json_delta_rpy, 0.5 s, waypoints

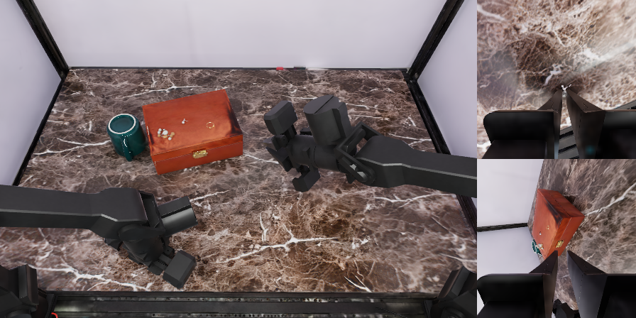R 307 -60 167, 55 62 -56, -37 -42 -83, 11. L 101 177 13, 0 0 -100, -47 -88 0, 4. Camera -121 0 721, 58 1 -82, 2 -100 0

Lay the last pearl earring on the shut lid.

{"right": {"position": {"x": -0.2, "y": -0.1, "z": 0.1}, "rotation": {"roll": 0.0, "pitch": 0.0, "yaw": 0.1}, "grip": 0.14}, "left": {"position": {"x": 0.2, "y": -0.9, "z": 17.7}, "grip": 0.00}}
